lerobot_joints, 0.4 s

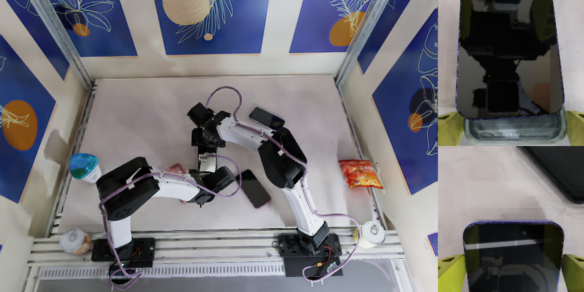R joints 44 127 101 -42 8 42, 389 31 48, 35 16 -92, 3 -99 -15, 71. L joints -61 107 50 -6 -40 -49, 273 31 15, 72 1 -69, -2 -100 -3, 75. Camera -168 -15 952, 51 0 -86, -2 -100 -1
{"right_j1.pos": 43.8, "right_j2.pos": 126.9, "right_j3.pos": 100.6, "right_j4.pos": -42.0, "right_j5.pos": 7.9, "right_j6.pos": 42.2, "right_grip.pos": 77, "left_j1.pos": -61.1, "left_j2.pos": 107.2, "left_j3.pos": 49.9, "left_j4.pos": -6.2, "left_j5.pos": -39.6, "left_j6.pos": -48.8, "left_grip.pos": 81}

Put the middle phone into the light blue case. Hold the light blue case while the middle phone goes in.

{"right_j1.pos": 43.8, "right_j2.pos": 127.8, "right_j3.pos": 100.1, "right_j4.pos": -45.3, "right_j5.pos": 6.1, "right_j6.pos": 44.2, "right_grip.pos": 60, "left_j1.pos": -61.1, "left_j2.pos": 107.7, "left_j3.pos": 50.0, "left_j4.pos": -3.7, "left_j5.pos": -38.9, "left_j6.pos": -48.6, "left_grip.pos": 65}
